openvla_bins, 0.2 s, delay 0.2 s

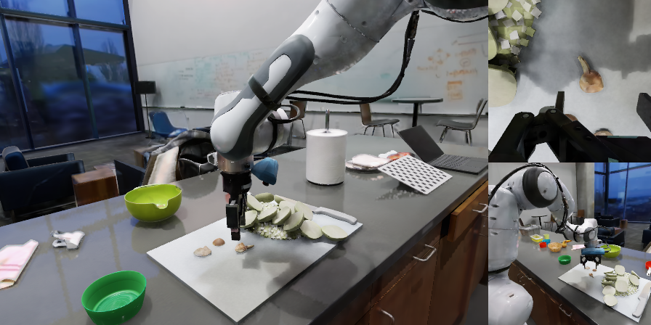R -13 176 746, 4 97 25, -17 26 -95, 75. Camera 429, -4 -97 -26

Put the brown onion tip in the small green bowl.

131 142 133 129 115 125 218
